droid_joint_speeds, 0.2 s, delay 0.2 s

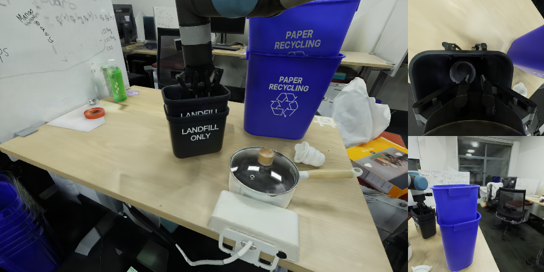R joints -179 -51 67 -105 -97 23, 738 119 191, -1 -12 -99, -37 -92 12, 28. Camera 321 445 406, 65 -52 -55, -62 -79 1

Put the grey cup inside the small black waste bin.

[0.00, -0.03, -0.19, 0.20, -0.01, 0.00, 0.00]
